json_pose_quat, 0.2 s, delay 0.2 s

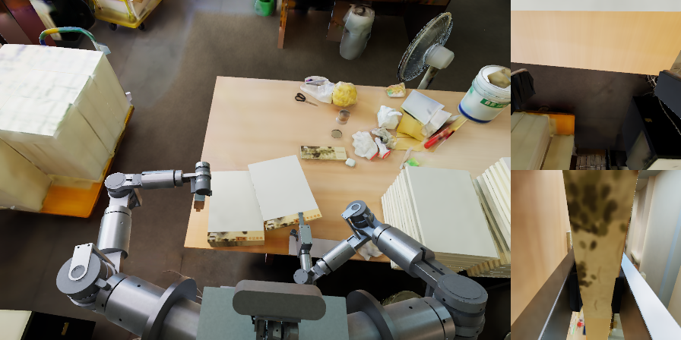R 439 -136 176, 99 10 -8, 8 3 100, 14. L 488 344 169, -2 20 -98, -99 -10 0, 96. Camera -85 42 1425, 52 3 -85, 7 -100 1
{"right": {"position": [0.439, -0.136, 0.176], "rotation": [0.460, 0.489, 0.549, 0.498], "gripper": 0.014}, "left": {"position": [0.488, 0.344, 0.169], "rotation": [0.067, -0.739, 0.666, 0.077], "gripper": 0.096}}

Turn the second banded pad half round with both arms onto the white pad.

{"right": {"position": [0.455, -0.221, 0.166], "rotation": [0.485, 0.547, 0.523, 0.437], "gripper": 0.000}, "left": {"rotation": [0.067, -0.738, 0.667, 0.077]}}
